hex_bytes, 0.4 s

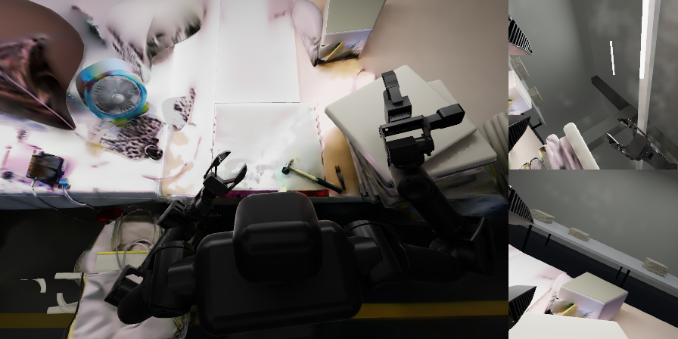R 382 598 493, 3 17 99, 43 89 -17, 65. L -55 794 340, 65 -39 65, 75 46 -47, 65. Camera 1080, 0 94 35, 100 0 0

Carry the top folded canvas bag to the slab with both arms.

55782176894273B8784DF79E933AB061885F9594C0
